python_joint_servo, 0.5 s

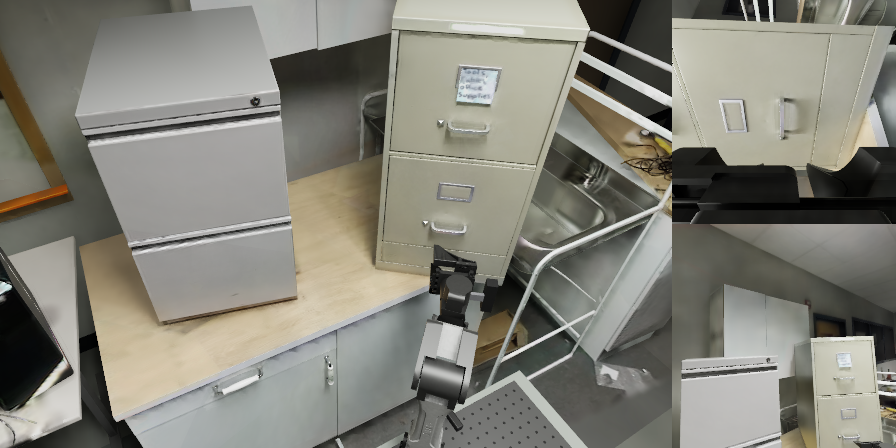R joints -47 91 40 49 -9 89, 366 -286 217, 79 -61 -5, -5 2 -100, 64. Camera -285 338 1163, 64 -33 -69, -47 -88 -1
arm.servo_j([-0.812, 1.595, 0.690, 0.858, -0.155, 1.547])
arm.gripper.move(0.064)

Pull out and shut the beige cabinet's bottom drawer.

arm.servo_j([-0.857, 1.721, 0.807, 0.902, -0.186, 1.565])
